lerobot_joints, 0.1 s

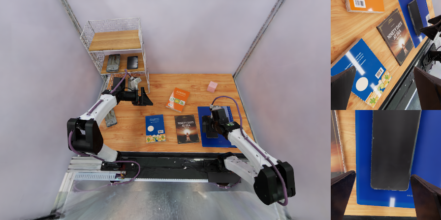R joints 16 58 32 -34 9 11, 222 -271 71, 53 -2 -85, 3 -100 4, 83. L joints -6 90 67 -31 51 -7, 332 136 191, 29 -81 -50, -41 -58 70, 84. Camera -114 11 864, 51 2 -86, 2 -100 -1
{"right_j1.pos": 16.1, "right_j2.pos": 58.1, "right_j3.pos": 31.7, "right_j4.pos": -33.7, "right_j5.pos": 8.5, "right_j6.pos": 11.2, "right_grip.pos": 99, "left_j1.pos": -5.7, "left_j2.pos": 89.6, "left_j3.pos": 67.0, "left_j4.pos": -31.4, "left_j5.pos": 50.8, "left_j6.pos": -7.2, "left_grip.pos": 99}

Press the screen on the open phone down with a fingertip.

{"right_j1.pos": 21.4, "right_j2.pos": 66.4, "right_j3.pos": 35.4, "right_j4.pos": -30.7, "right_j5.pos": 12.2, "right_j6.pos": 17.9, "right_grip.pos": 100, "left_j1.pos": -5.7, "left_j2.pos": 89.6, "left_j3.pos": 67.0, "left_j4.pos": -31.4, "left_j5.pos": 50.8, "left_j6.pos": -7.2, "left_grip.pos": 100}
